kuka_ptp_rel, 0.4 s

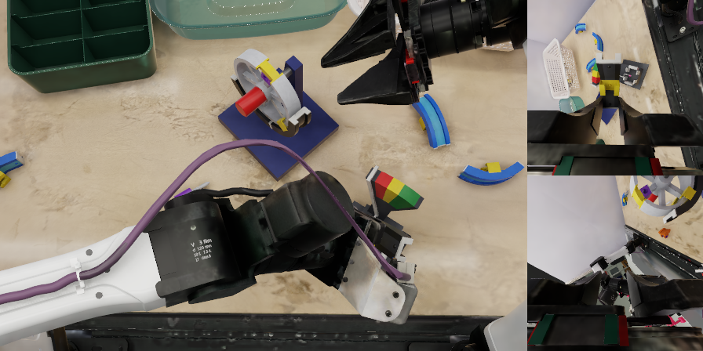R joints 11 101 106 -72 -64 42, 297 -77 333, -2 92 -40, -29 -39 -87, 54. L joints -71 88 78 -32 2 48, 161 -93 219, 20 -72 -67, -80 27 -53, 30. Camera -2 -2 848, 33 1 -94, 1 -100 -1

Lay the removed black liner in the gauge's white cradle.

R: GRIP(54.0)
L: PTP_REL {A1 1.15, A2 14.33, A3 18.96, A4 -21.11, A5 3.63, A6 2.18}
L: GRIP(16.2)
